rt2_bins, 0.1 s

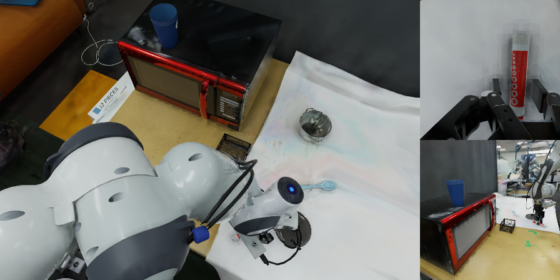R 485 -252 15, -19 6 -98, 28 96 0, 41. Camera 297 -242 955, 35 29 -89, 64 -77 0

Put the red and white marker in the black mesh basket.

0 128 128 129 128 128 128 148
